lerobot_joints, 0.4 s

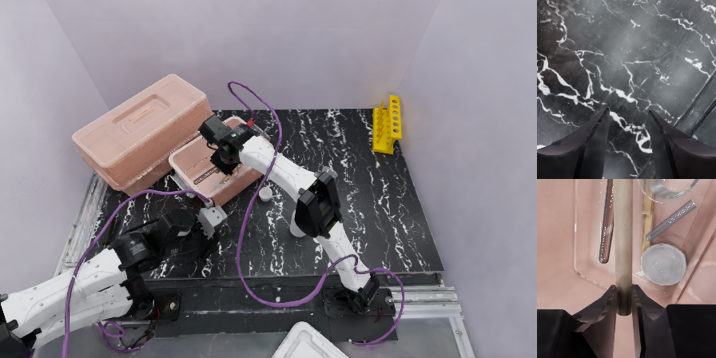R joints 48 133 133 -63 17 84, 387 94 140, 50 12 -86, -53 -74 -41, 14. L joints -51 46 30 -26 2 1, 152 109 103, 44 -60 -67, -80 -60 0, 38. Camera -153 -28 897, 54 -3 -84, -2 -100 2
{"right_j1.pos": 47.6, "right_j2.pos": 133.0, "right_j3.pos": 132.6, "right_j4.pos": -62.6, "right_j5.pos": 16.8, "right_j6.pos": 83.5, "right_grip.pos": 15, "left_j1.pos": -51.0, "left_j2.pos": 46.2, "left_j3.pos": 30.1, "left_j4.pos": -25.6, "left_j5.pos": 1.8, "left_j6.pos": 1.3, "left_grip.pos": 41}

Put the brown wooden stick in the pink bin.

{"right_j1.pos": 51.0, "right_j2.pos": 140.4, "right_j3.pos": 134.8, "right_j4.pos": -57.5, "right_j5.pos": 23.0, "right_j6.pos": 90.6, "right_grip.pos": 0, "left_j1.pos": -51.0, "left_j2.pos": 46.2, "left_j3.pos": 30.1, "left_j4.pos": -25.6, "left_j5.pos": 1.8, "left_j6.pos": 1.3, "left_grip.pos": 41}
